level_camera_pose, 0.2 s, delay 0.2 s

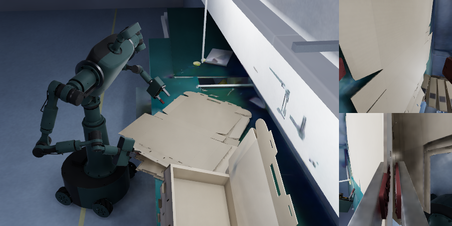R -175 1204 1364, 67 54 50, -32 83 -46, 4. L -28 1181 1906, 66 53 -54, 41 -85 -34, 86. Camera 1277, 0 56 83, 100 0 0
R456801591567554550468583454004 L493795726566553446541415466086

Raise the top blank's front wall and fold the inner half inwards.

R454801592569554549467583455000
